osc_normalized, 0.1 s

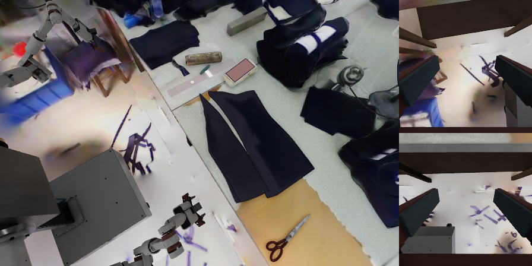R 614 -398 87, 38 0 -93, 0 -100 0, 78. L 596 666 73, 30 -3 -95, -12 -99 0, 78. Base. Camera 623 -391 1093, 17 27 -95, 85 -53 0

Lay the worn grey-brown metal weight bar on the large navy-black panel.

[0.000, 0.000, 0.045, 0.000, 0.000, 0.000, -1.00, 0.000, 0.000, 0.045, 0.000, 0.000, 0.000, -1.00, 0.000, 0.000, 0.000]
